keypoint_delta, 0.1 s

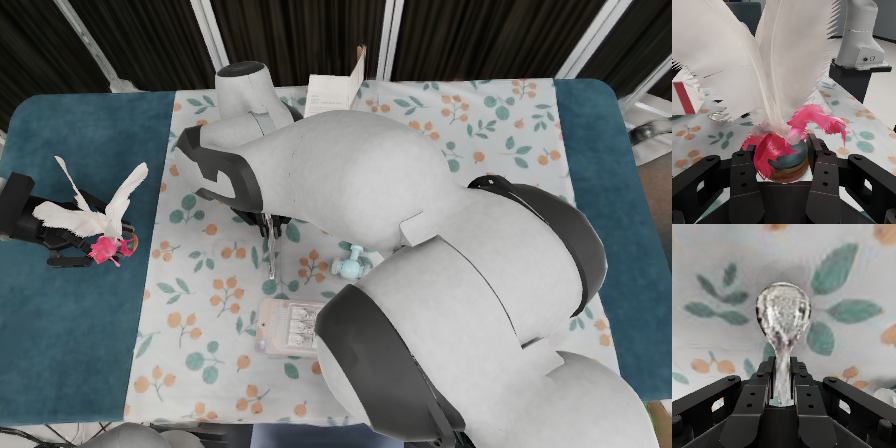R -126 805 301, 3 91 -40, 100 -2 3, 12. L -370 708 245, 93 33 -16, -17 0 -99, 40. Camera 844, 0 93 36, 100 0 0

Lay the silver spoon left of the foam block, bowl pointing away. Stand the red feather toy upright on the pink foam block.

R492514499501497497477498493 L499501499508499540494499462
